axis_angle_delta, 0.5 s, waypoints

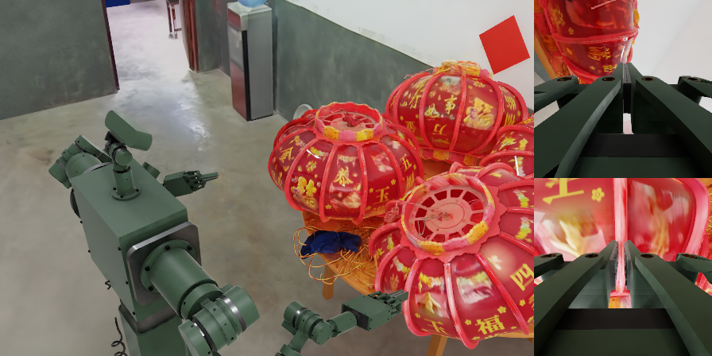R 614 -476 223, 96 2 -29, -9 97 -24, 7. L 570 435 169, 61 -70 37, -32 21 92, 0. Base. Head 0 34. Camera -294 -1004 1298, 51 65 -56, 78 -62 0

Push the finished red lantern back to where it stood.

right position: 0.4 0.1 0.0; rotation: -0.71 -0.69 0.15 0.1; gripper: 0.6
left position: 0.0 0.0 0.0; rotation: 0.57 0.80 -0.19 0.1
base: 0.0 0.0 0.0
